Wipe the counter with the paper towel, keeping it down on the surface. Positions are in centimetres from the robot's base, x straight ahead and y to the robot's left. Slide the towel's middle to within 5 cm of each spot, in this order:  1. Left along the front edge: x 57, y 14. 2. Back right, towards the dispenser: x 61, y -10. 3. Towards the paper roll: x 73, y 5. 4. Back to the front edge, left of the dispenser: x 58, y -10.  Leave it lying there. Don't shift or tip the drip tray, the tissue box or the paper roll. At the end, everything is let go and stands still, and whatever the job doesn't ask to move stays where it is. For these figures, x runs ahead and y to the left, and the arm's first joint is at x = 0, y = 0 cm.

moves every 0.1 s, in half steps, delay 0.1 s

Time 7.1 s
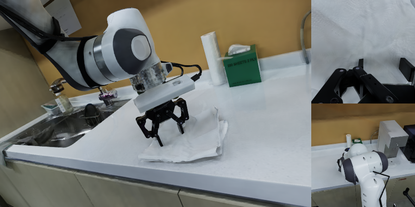C519 R484576374500600503403501474061e452439284

R422556526491500501500
R433554522491500501500
R440554514491500501500
R445554512491502501500
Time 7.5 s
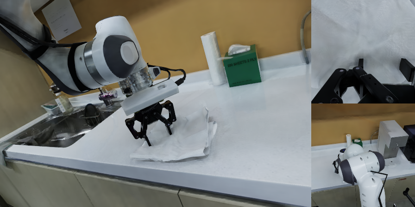C519 R476576379501600504403502474061e450440287

R451554508491500501500
R463544500491500501500
R474532494491500501500
R477532493491500501500
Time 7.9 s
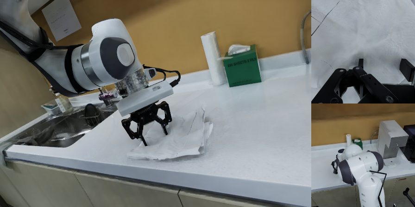C519 R475577380501600504403502474061e450440287

R478536491491500501500
R480538492491500501500
R480542492491500501500
R500500500500500500500
hold
R500498500
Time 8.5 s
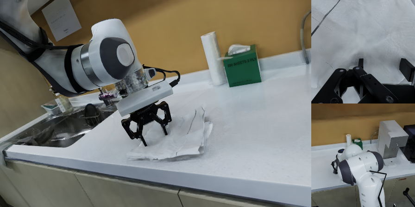C519 R474576380501600504403502474061e450440287

hold
hold
R499504497
R500504496
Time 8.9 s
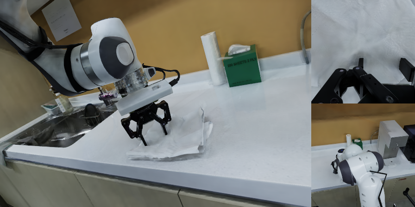C519 R474576380501600504403502474061e450440287

R500504496
R500504496
R500504496
R500504496
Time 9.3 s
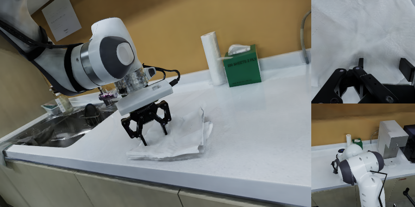C519 R474576380500600504403501475061e450440287

R500504496
R500504496
R500504496
R500504496
R500504496
R500504496
R502504496
R502504496
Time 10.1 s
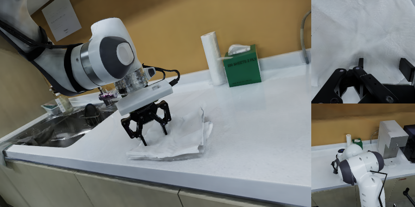C519 R474576380501600504403502474061e450440287

R501504498
R501502498
R501502498
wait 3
R501480498
R501456498
R501434498
R501414498
R512400496499500502500
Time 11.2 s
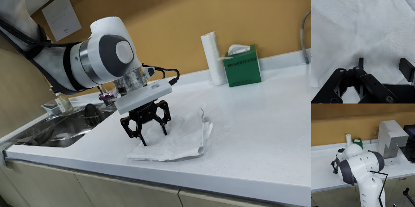C519 R474573379500600502403501474061e449438284

R521392491499500502500
R531410487498500504500
R533430488
R529450488500498504500
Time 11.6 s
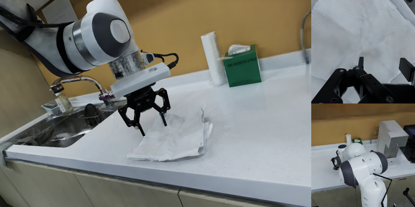C519 R479564376501600500403501476061e449436281

R522462494500496506500
R516466498501496507500
R513464501502496505500
R512462503504496506500
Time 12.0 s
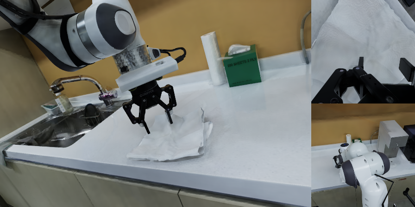C519 R482564373500600498403500476061e450435279

R511460505502496505500
R512460503504498506500
R508460508504498506500
R504460510504498506500
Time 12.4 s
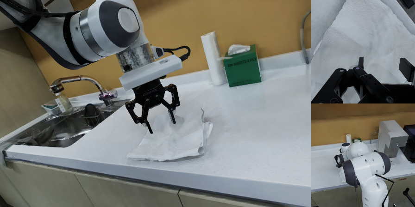C519 R484564371500600497403499476061e450435279

R500462511505496504500
R498462514505496504500
R498462514505496504500
R498462514505496504500
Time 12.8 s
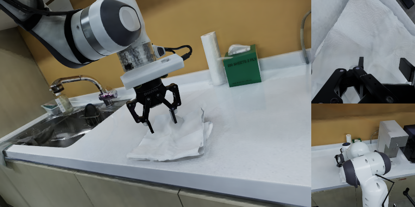C519 R485563371499600497403498476061e450435278

R497466512505498504500
R500476506
R497490501
hold
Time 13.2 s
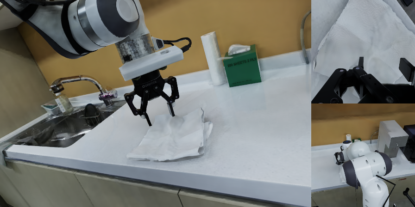C519 R485558373497600499403497475061e449434277

R496508500
R496508500
R498508499
R500508500
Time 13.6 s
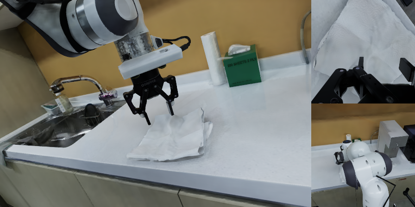C519 R484558373497600499403497474061e449434277

R501508498
R502508501
R502506501
R501504503
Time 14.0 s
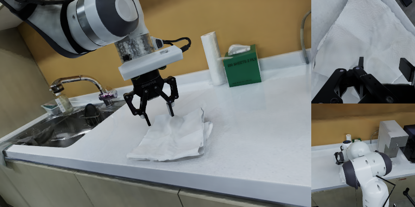C519 R484559372497600499403497475061e449434277

hold
R500500504
R500498504
R500498504
R500498504
R501498503
hold
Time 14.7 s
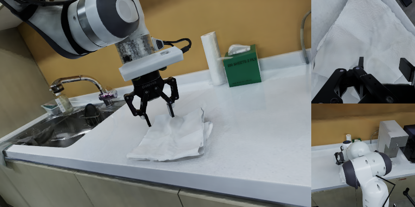C519 R484559373497600499403497475061e449434277

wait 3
R500524504
R501552507501502498500
R501576509
R500592506
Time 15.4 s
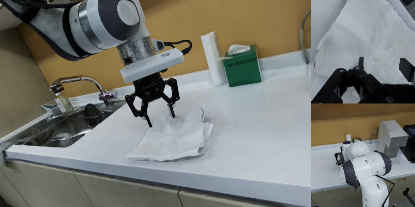C519 R484563374497600500403498476061e450435279

R500592504
R503586503
R504574502
R504566500
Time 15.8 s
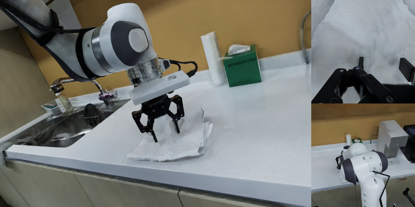C519 R484575374497600500403497477061e453439284

R479548513
R452544528
R431544536
R409546547
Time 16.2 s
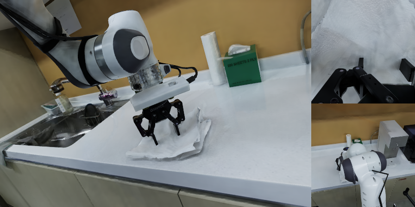C519 R482576376498600501403498477061e452440286

R395550550
R396552548
R448556522
R500556496
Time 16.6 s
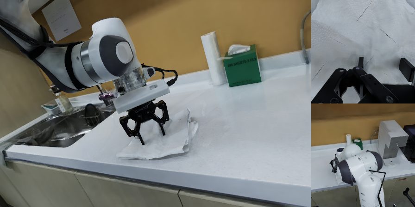C519 R470576383499600502403499477061e450441288

R544556473495498502500
R573554461495498502500
R597554449495498502500
R617554438493498501500
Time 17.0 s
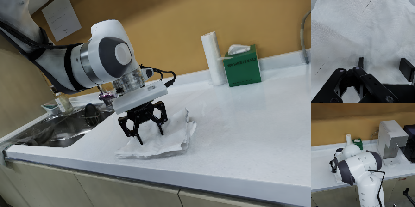C519 R474576383499600503403500477061e451441289

R625554428493498501500
R622554425493496501500
R618554423493496501500
R615556422490496502500
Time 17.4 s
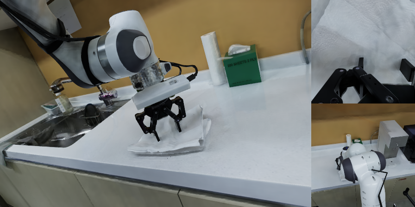C519 R488576378499600504402500478061e455441287

R610556422490496502500
R610556422490496502500
R611556420490496502500
R610556422492496503500
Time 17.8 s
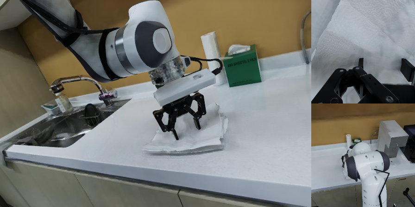C519 R502576372500600504402501478061e459441285

R612558423492496503500
R614560424491494505500
R613560426490494504500
R613562426490496504500
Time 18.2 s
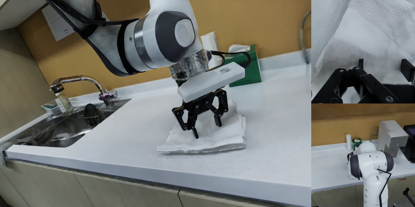C519 R517576365500600504402501478061e464442283

R613562426490496504500
R610562427490496504500
R605562429491496505500
R597560432491494507500
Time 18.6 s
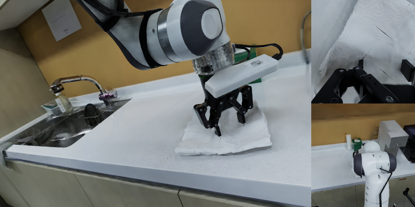C519 R529576359501600504402502479061e468443282

R584564437491494507500
R573562444491494507500
R563564448491496505500
R555562451491496505500
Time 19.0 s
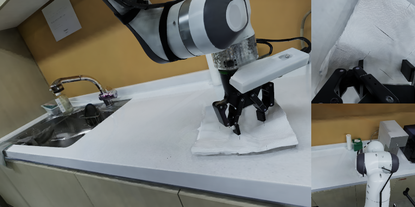C519 R536576356500600504402501478061e471445281

R547562454491496505500
R534548460491496505500
R523534464491496505500
R519534465491496505500
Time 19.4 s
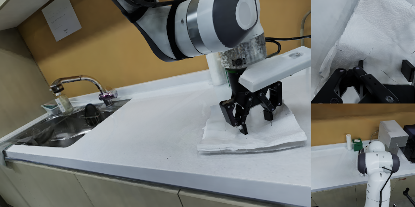C519 R539577355500600504402501478061e472445281

R518536466491494505500
R518540466491494505500
R516542467491494505500
R500500500500500500500
hold
R500498500
hold
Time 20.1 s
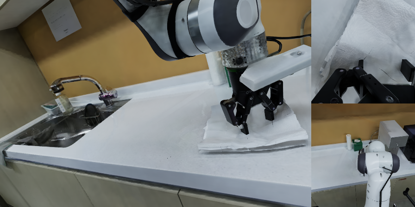C519 R539576355500600504402501478061e472445281

hold
hold
R499502497
R499502497
R499502497
R499502497
R499502497
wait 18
R486514522
R476530548
R465544574
R467548575
R458548595
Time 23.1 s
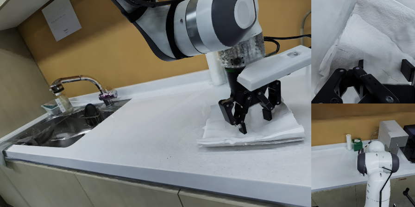C519 R538576358501600504402501479061e472446282

R452548610
R448546621
R441546632
R440546635
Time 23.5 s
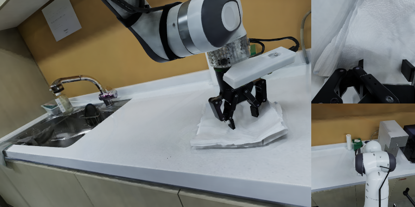C519 R533576368501600503402502478061e471449286

R443548632
R444546630
R446544631
R446546629
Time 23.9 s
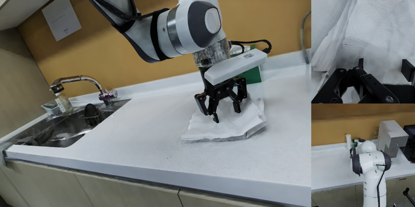C519 R527576381500600503402501478061e470453292

R446546631
R445548633
R446550631
R448548626
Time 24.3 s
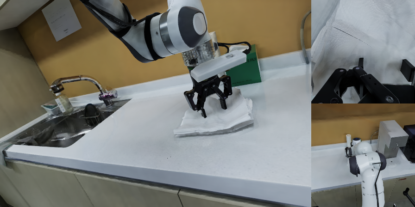C519 R521576394500600503402501478061e469459298

R452548616
R458546606
R463544595
R467542584
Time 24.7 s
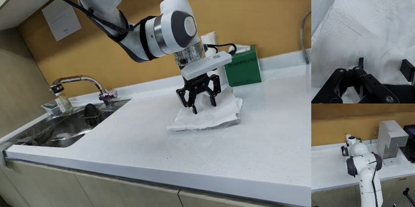C519 R517576404500600502402500478061e468464303

R471542577
R472542567
R479530552
R483518541
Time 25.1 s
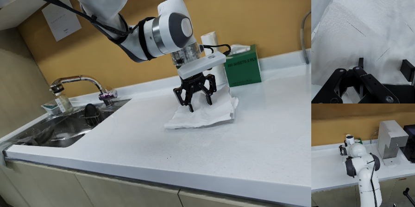C519 R515576408500600502402500478061e468468306

R485518535
R486518533
R486520533
R486524533
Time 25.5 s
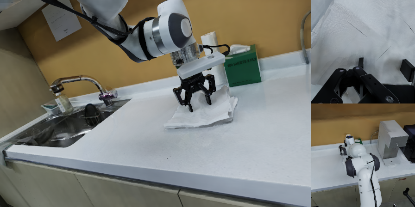C519 R515576408499600502402500478061e468467305

R500500500500500500500
hold
R500498500
R500498500
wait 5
R506514474
R512532449
R513538443
R520538415
R526538390
R529538367494498500500
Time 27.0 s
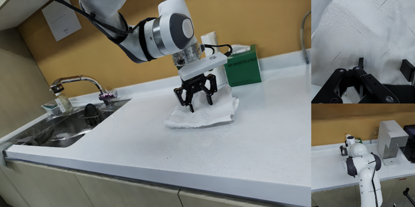C519 R517576405500600505402501479061e468464302

R531538353493498501500
R527538345493498501500
R524536343490498502500
R519536343492496503500
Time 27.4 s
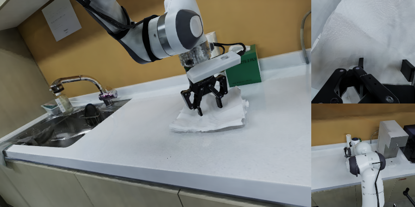C519 R522576392501600505402502480061e469457296

R518534347492496503500
R514538350492498503500
R514538350492498503500
R514536352495498502500
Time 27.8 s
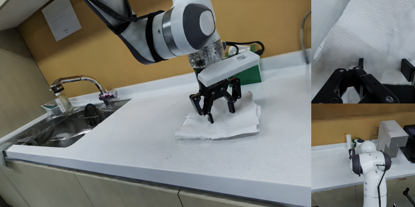C519 R526576377501600505402502479061e470450289

R514534352495498502500
R514536350494498504500
R514534352492498503500
R515534353494498504500
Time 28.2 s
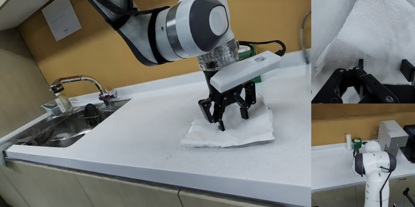C519 R530576362501600505402502479061e469444282

R515536355495498502500
R517534355495498502500
R510486383495498502500
R502444412494498504500
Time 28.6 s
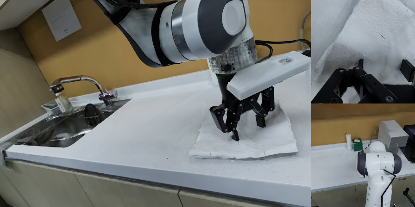C519 R533576348501600504402502479061e468440276

R496406438495498502510
R492368466499498502510
R486340481503498499520
R482324482503498497513
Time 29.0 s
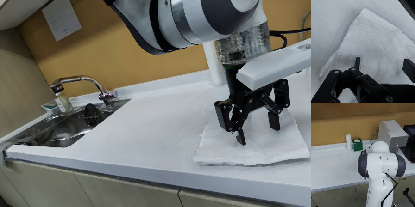C519 R533565339498600500402498479072e463435269

R485364485505498498512
R488412488
R492456494
R494482498
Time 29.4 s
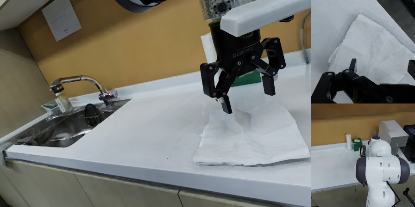C519 R531550337499600500402499479084e456430263

R500500500500500500500
R500500500
R503496503
R506492507
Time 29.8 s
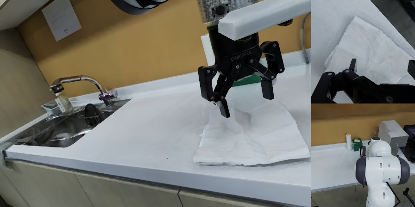C519 R529552336498600499402498479084e456430263

R510486508
R511484511
R511484511
R511484511
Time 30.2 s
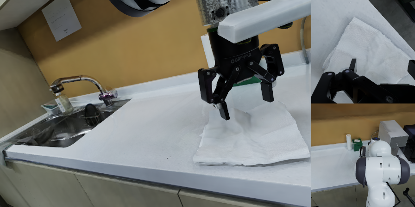C519 R530552336498600500402498479084e456430263

R508486508
R505490504
R502494501
hold
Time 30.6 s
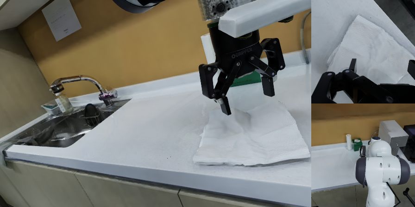C519 R531551337500600501402500479084e455430263

hold
R496502498
R496502500
R496502500
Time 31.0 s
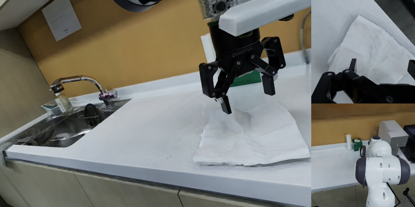C519 R531550337500600501402500479084e455430263

R496502500
R496502498
hold
hold
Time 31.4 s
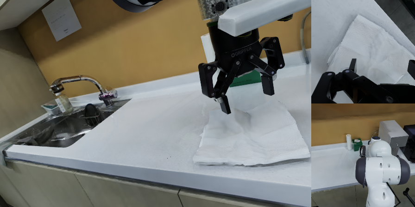C519 R531550337500600501402500479084e455430263

hold
hold
hold
hold
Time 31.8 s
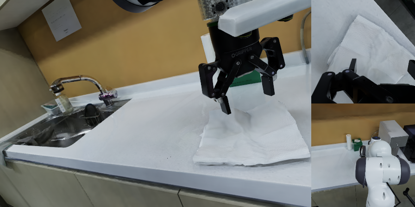C519 R531551337500600501402500479084e455430263

hold
hold
hold
hold
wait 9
done
